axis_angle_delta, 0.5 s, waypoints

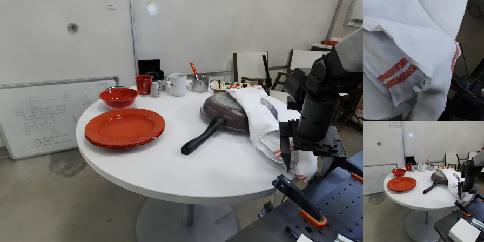R 269 -110 34, 12 -29 -95, -67 -73 14, 74. Camera 50 326 361, 81 -37 -47, -40 -92 3

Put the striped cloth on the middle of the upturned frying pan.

position: 0.3 0.0 0.2; rotation: 0.06 -1.00 -0.06 0.7
